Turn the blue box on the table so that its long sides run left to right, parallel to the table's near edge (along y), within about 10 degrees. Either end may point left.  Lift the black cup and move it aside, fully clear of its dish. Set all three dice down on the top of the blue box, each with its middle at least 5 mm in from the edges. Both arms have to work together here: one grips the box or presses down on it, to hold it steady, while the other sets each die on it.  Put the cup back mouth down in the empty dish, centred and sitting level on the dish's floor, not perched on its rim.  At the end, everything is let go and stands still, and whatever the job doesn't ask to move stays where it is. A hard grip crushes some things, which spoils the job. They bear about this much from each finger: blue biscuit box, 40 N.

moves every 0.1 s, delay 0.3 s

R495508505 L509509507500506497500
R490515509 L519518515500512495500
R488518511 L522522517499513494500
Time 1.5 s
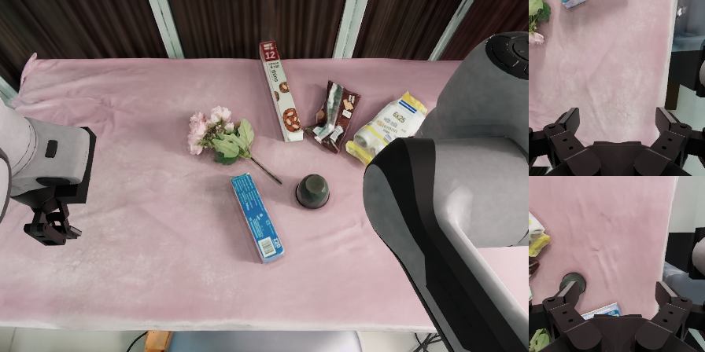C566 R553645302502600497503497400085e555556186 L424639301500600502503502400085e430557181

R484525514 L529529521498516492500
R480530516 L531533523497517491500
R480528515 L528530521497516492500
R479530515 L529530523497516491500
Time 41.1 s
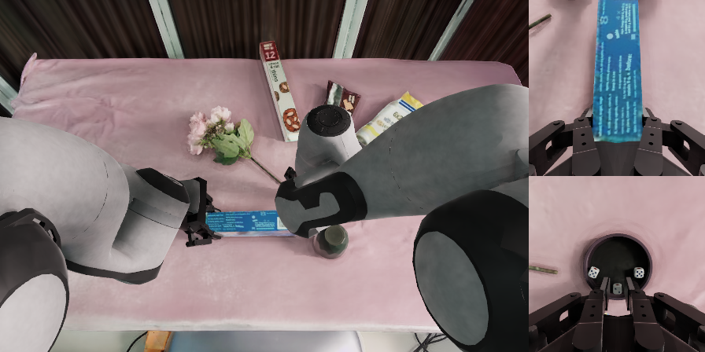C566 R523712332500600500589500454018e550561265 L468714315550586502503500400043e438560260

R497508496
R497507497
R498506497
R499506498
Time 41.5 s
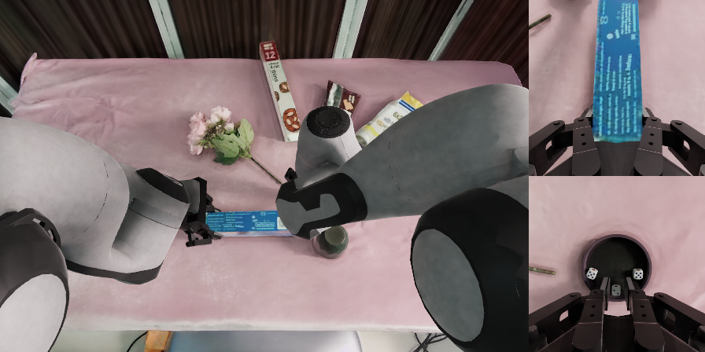C566 R523713332501600500589499455018e550562265 L468714315550586502503500400043e438560260

R500506498
R500506498
R499505498
R499505498
R499504499
R499502499
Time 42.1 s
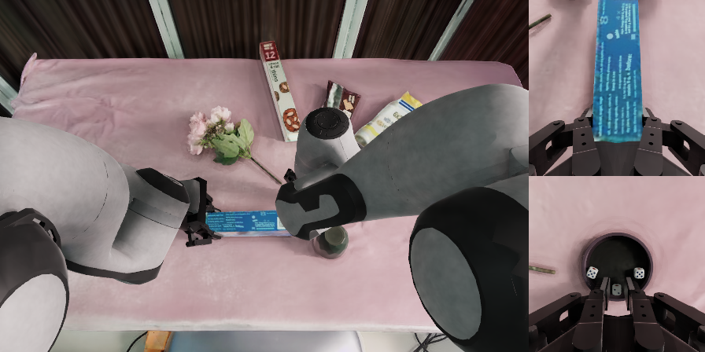C566 R523713331501600500589499455018e550562266 L468714315550586502503500400043e438560260

hold
hold
hold
hold
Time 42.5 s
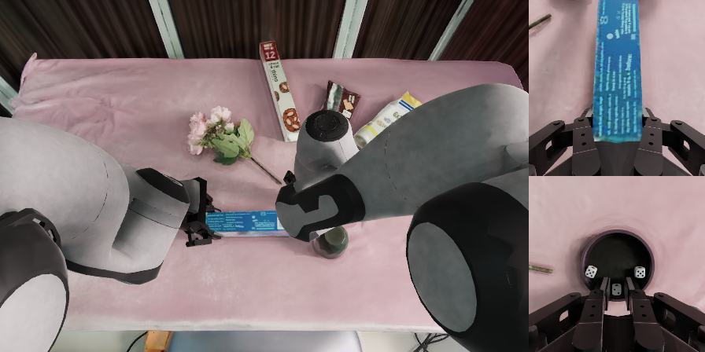C566 R522715331500600499589499455018e549563266 L468714315550586502503500400043e438560260

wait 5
R501499501501500500482
R501499501501500500482
R501499500500500500485
R501499499500500500490
R502495500500500500490
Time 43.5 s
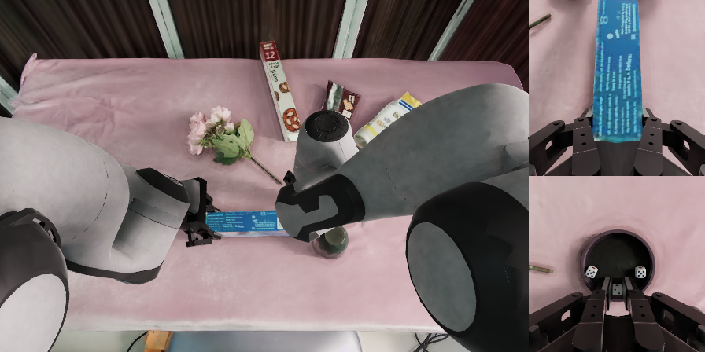C566 R522715331500600500589500455012e549563266 L468714315550586502503500400043e438560260

R503491501500500500490
R503479500
R503469499
R495456493499508500490
R487446486498515500490
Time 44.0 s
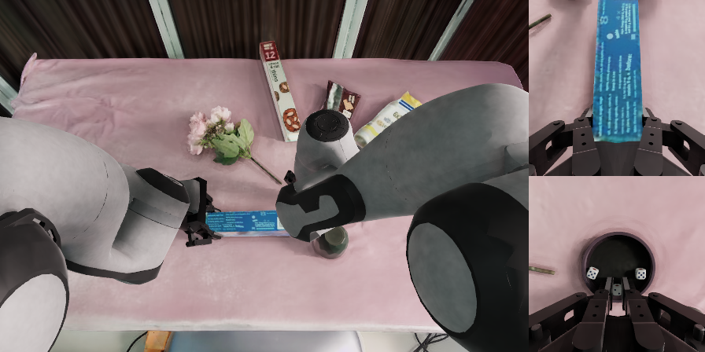C566 R522714332500600501589500455010e549562265 L468714315550586502503500400043e438560260

R475453479498519500490
R467463473498520500490
R466476471497518500490
R463487469497518500490
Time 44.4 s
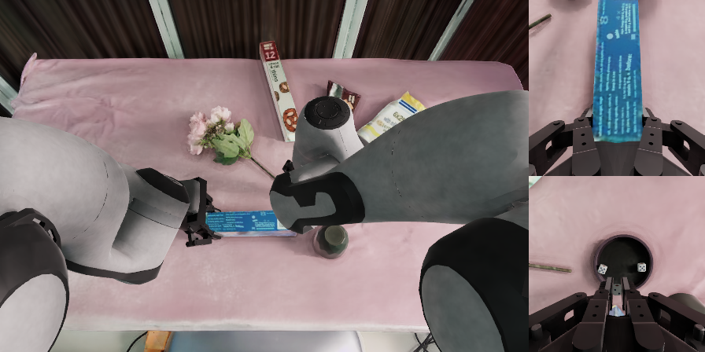C566 R520704333500600502585501447010e549558259 L468714315550586502503500400043e438560260

R462492469497519500490
R465495472497518500490
R463498472496519500490
R465500474497518500490
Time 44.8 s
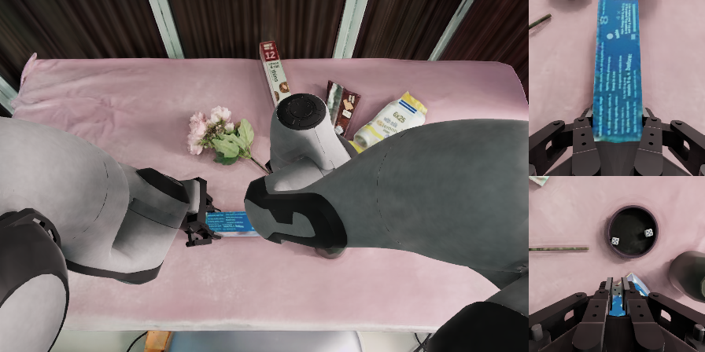C566 R509696327500600503574502432010e546554250 L468714315550586502503500400043e438560260

R469502477497517500490
R477508482497512500490
R484514486497508500490
R490518490497505500490
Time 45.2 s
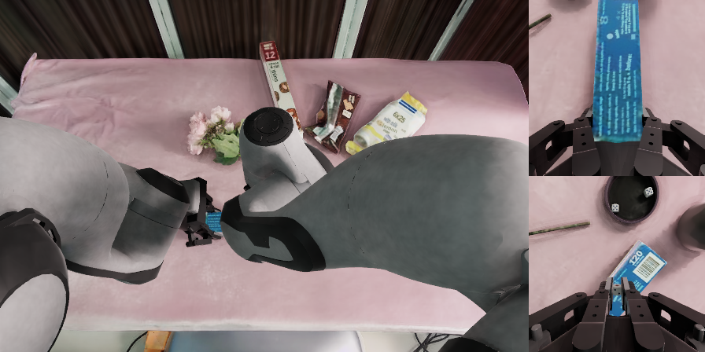C566 R497695321500600502560502420010e543554248 L468714315550586502503500400043e438560260

R494517494497503500490
R495518497
R496516499
R496516501
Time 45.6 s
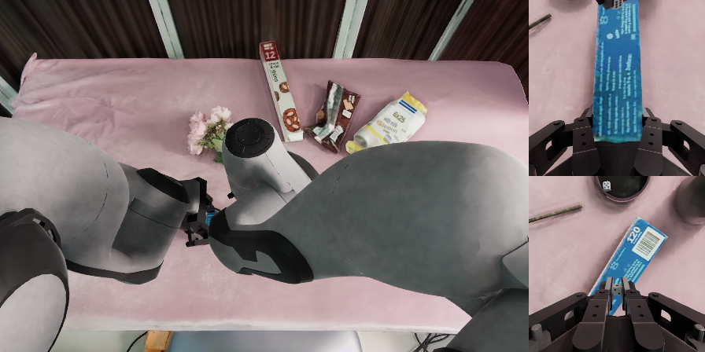C566 R492697317501600501553501415010e541554248 L468714315550586502503500400043e438560260

R497514501
R497515502
R497515502
R496513502
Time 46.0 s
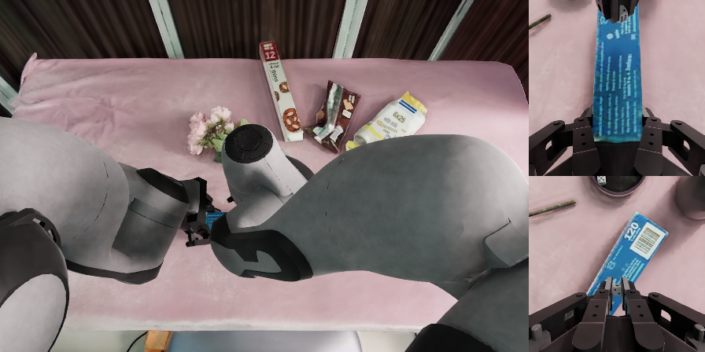C566 R492700316501600500552500415010e541555251 L468714315550586502503500400043e438560260

R496510502
R496507502
R496505503
R496505503
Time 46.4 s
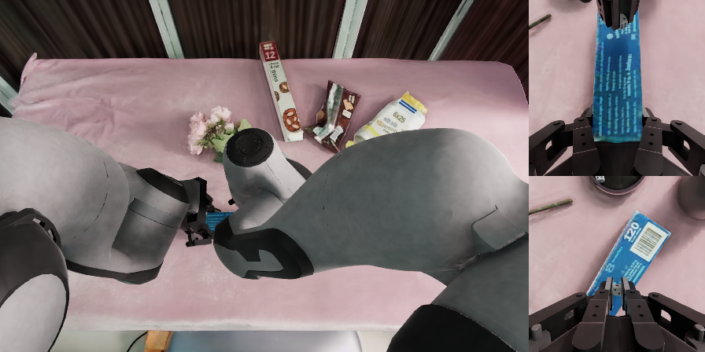C566 R492703316501600500552500415010e540556253 L468714315550586502503500400043e438560260

R496505503
R497505502
R498504502
R499503501
hold
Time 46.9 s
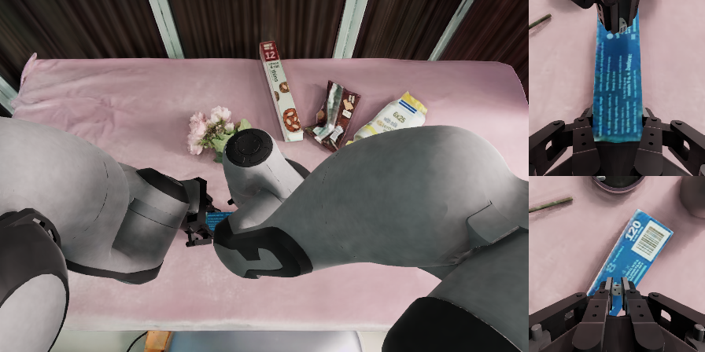C566 R492704316500600500552500415010e540557254 L468714315550586502503500400043e438560260

hold
hold
R500498500
R500498500
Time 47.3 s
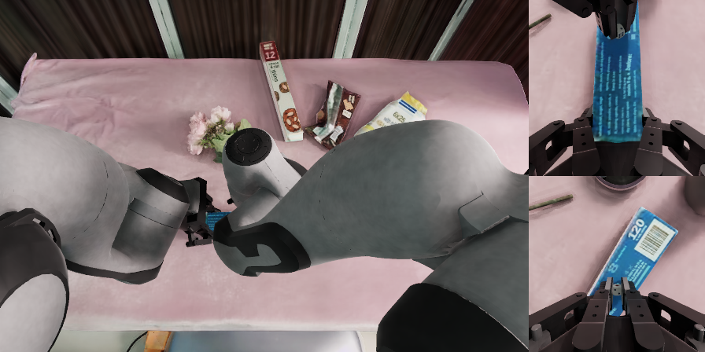C566 R491705317500600499552499415010e540558256 L468714315550586502503500400043e438560260

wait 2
R501498499
R501498499
R501498499500500500523
R501498499500500500523
R501498499500500500522
R501497499500500500514
R501487499500500500506
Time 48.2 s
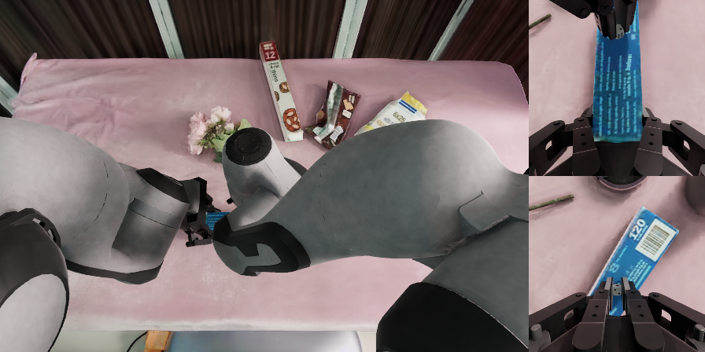C566 R491705317500600499552499415015e540558256 L468714315550586502503500400043e438560260

R502476499
R508470501500508500500
R515468502499515499500
R525476504498521499500
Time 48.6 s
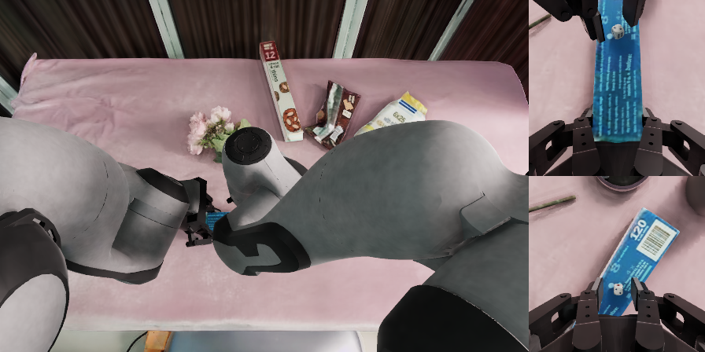C566 R491704317500600500552500415033e540557255 L468714315550586502503500400043e438560260

R532486505498524499500
R536497506498526499487
R537504506497527500487
R536507506497527500490
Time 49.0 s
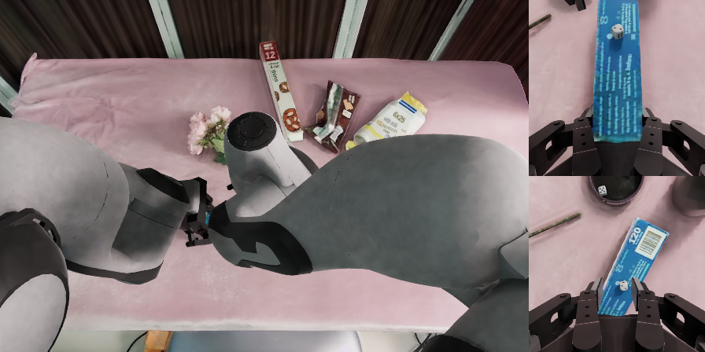C566 R493695320500600502540502408033e542554249 L468714315550586502503500400043e438560260

R534508507498527500500
R532508508498527501500
R530509509498527501500
R530510510499527501500
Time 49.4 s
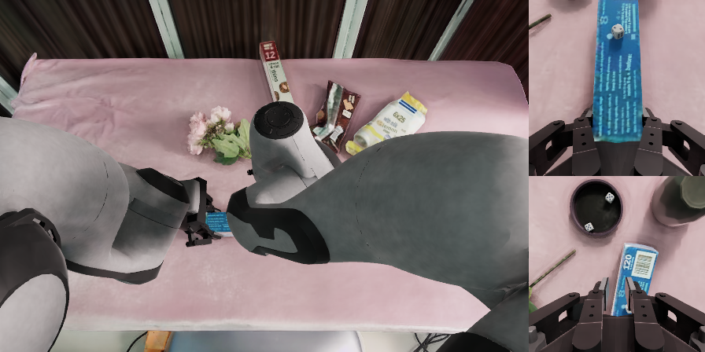C566 R504695324501600501515501401020e544554248 L468714315550586502503500400043e438560260

R529511511499527501500
R529513512499527502500
R529515512499527502500
R527519513499527502500
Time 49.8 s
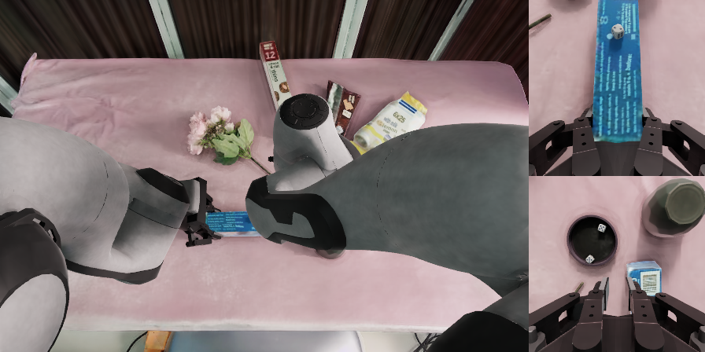C566 R514696327501600501489501401020e546554249 L468714315550586502503500400043e438560260

R525522513499526502500
R516520510499520502500
R510522509499516502500
R505523508499513502500
